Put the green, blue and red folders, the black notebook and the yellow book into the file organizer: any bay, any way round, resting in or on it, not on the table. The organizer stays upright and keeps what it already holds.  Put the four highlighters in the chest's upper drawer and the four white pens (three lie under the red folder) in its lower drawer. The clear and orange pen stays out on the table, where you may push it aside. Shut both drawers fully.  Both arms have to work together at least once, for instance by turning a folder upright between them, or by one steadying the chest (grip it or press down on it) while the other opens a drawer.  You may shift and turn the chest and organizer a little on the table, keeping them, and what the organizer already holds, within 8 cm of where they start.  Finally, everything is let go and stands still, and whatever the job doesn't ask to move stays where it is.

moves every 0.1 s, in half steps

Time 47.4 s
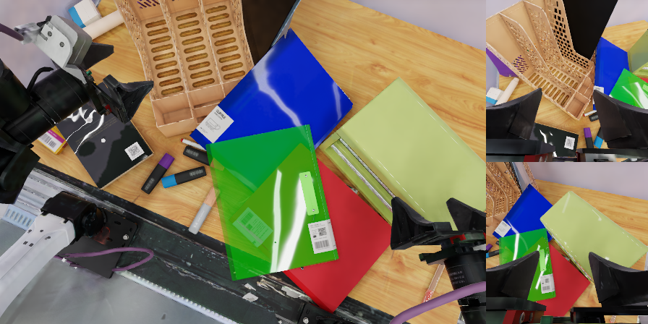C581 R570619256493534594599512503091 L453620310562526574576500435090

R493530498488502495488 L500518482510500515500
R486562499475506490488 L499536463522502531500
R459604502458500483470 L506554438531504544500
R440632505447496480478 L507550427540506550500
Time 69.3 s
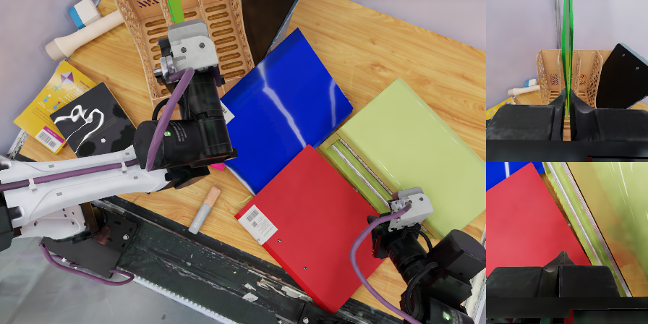C581 R568667249482568571597501524000 L477606318473490596596500527005

L539582529478494509496
L540596536475494509497
L520600541468498507497
L500604543462500502496
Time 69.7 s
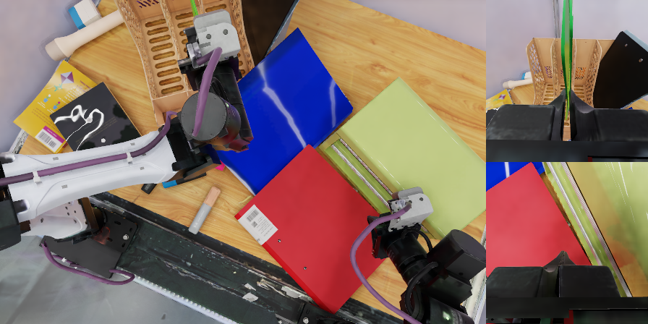C581 R568667249482568571597501524000 L482613323470498595595500530005

L493600541460502503496
L488598543460502506496
L481600541461502505496
L479606537463502504496
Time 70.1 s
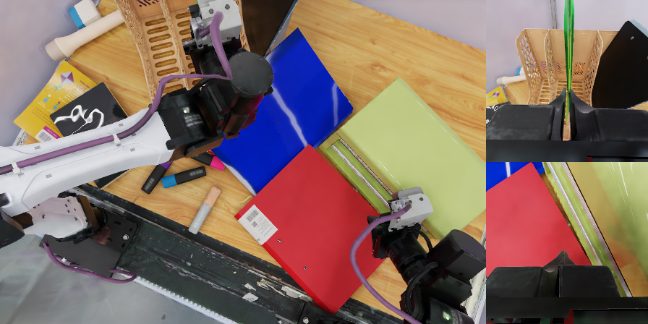C581 R568667249482568571597501524000 L482618330470508595595501530005

L482608524467502505496
L487596509474502507496
L490560498484500506496
L490532495491498505496
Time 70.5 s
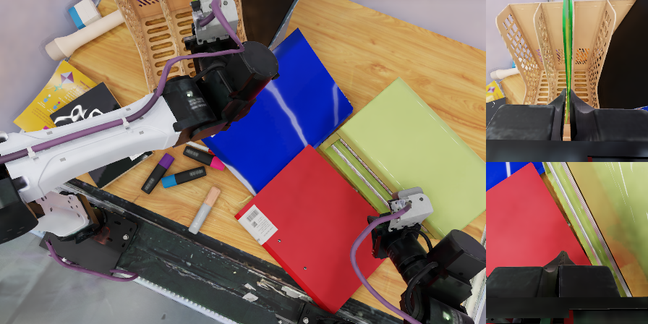C581 R568667249482568571597501524000 L481629333472518594596505528005

L490520495494498505496
L492518497494498505496
L492518497494498505520
L492520497495498507520
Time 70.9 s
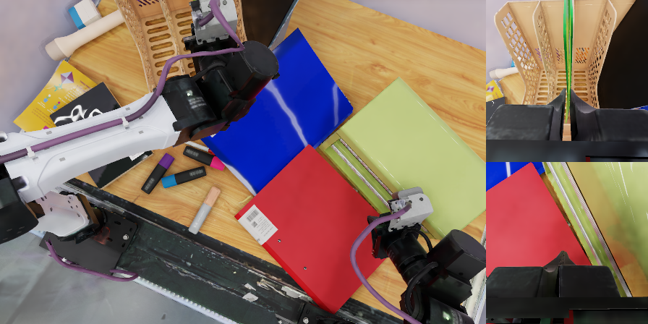C581 R568667249482568571597501524000 L482629333472518594596504528014

L490520495495498507518
L488522495495498510500
L488522495495498510500
L488522495495498510500
L488522495495498510500
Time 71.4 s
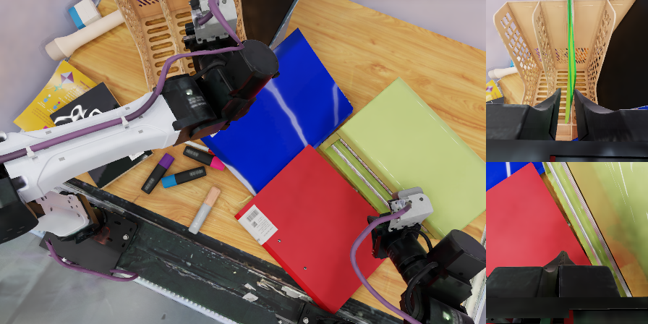C581 R568667249482568571597501524000 L482629333472519594596504528023

L488520495494498508500
L490518495495498507500
L490514495497498505500
L495508497
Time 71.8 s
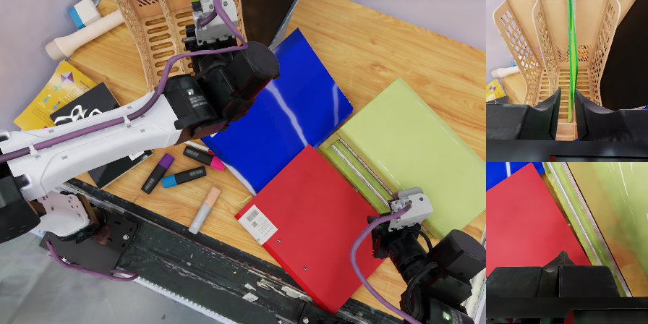C581 R568667249482568571597501524000 L481631333471520594596507528023

L496506498
L496502498
hold
hold
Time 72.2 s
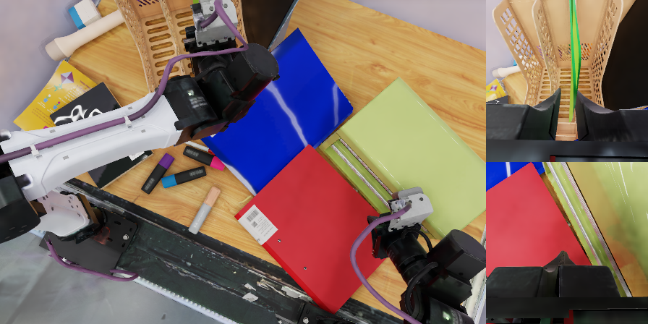C581 R568667249482568571597501524000 L480632332471520594596508528023

hold
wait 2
R490516480509480492500 L493500468500494503500
R483530459518460487500 L485502438498492504500
R506536465513458491500 L495496408497494503500
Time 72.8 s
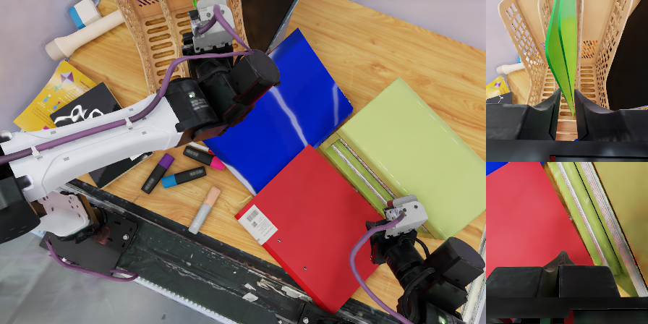C581 R568671245480568571596498529000 L478634329468521592595511531023

R532524488509462498500 L512484387495500497500
R536522513506474500500 L530480366487508479500
R527522524506484500500 L531492352476512467500
R508514527511488498500 L533514339466520458506
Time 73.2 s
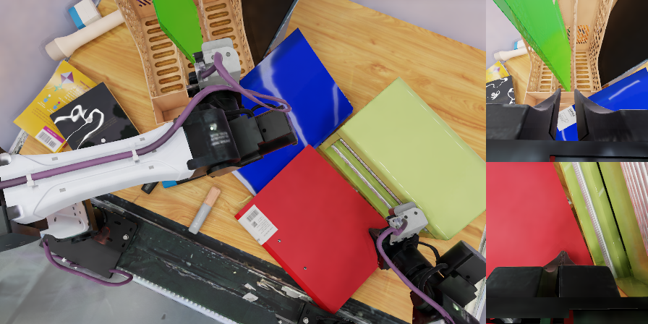C581 R573678242472569567593501538000 L485633310476528593597504524024

R511510528514494495500 L539526331457524452506
R506520519509498498500 L553520337457530437508
R502530506503502500500 L560520342455532428500
R500530494494504502500 L563528363456534424505
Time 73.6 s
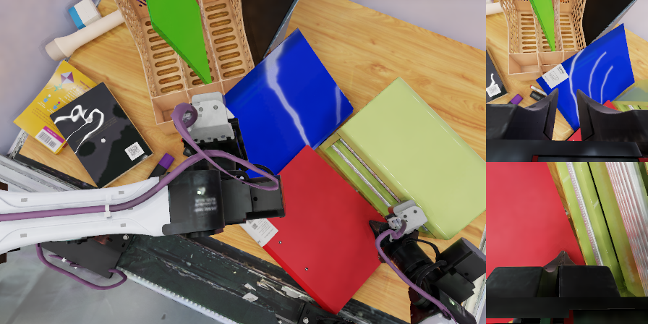C581 R573678247470563571591496542000 L492638286500548588598482509032

R498530486490506504500 L579530384458536417500
R497532479484506503500 L583532407461534414505
R498532477483508505500 L588526419463534410500
R497532476483508505500 L588518419463532410505
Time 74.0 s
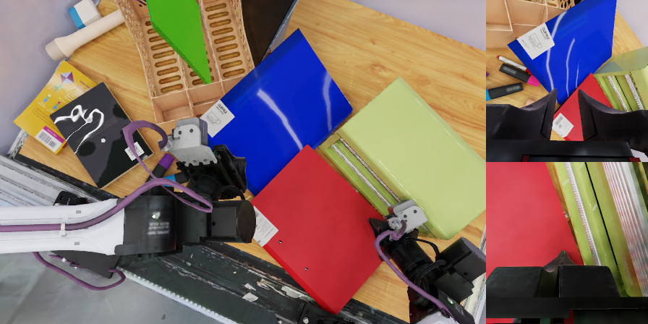C581 R573678248469562572590495543000 L496648275528557577587451504037

R497532476483508505500 L587512412464530409500
R499532474481508503500 L585508394464530412505
R499532474481508503500 L580506383461528411500
R499532474481508503500 L578500369461526414505
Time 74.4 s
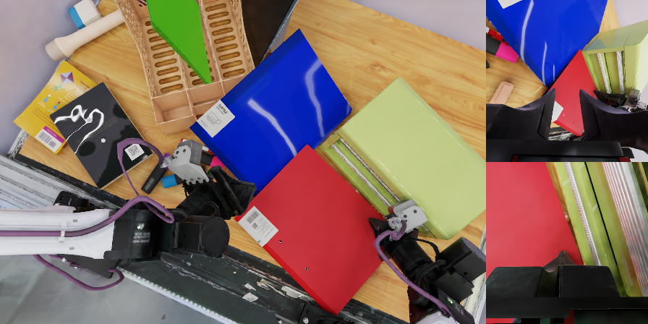C581 R573678248469562573590495543000 L502658262554554564568427504042

R499532474481508503500 L575494361458526414500
R499532474481508503500 L568496354459526421505
R499532474481508503500 L558506352460526431500
R499532474481508503500 L547506367465522446500
